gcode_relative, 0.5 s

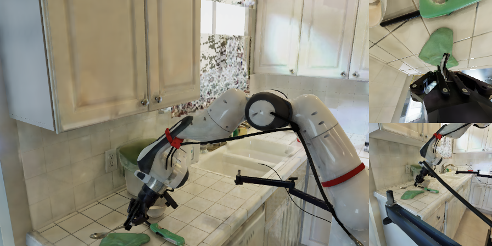R 693 216 83, 31 52 -80, -91 41 -9, 16. Camera -83 863 736, 60 -76 -25, -79 -62 0

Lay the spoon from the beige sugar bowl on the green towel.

G91 G1 X-0.7 Y-0.1 Z-0.3 A0.0 B0.0 C0.0 S0.1
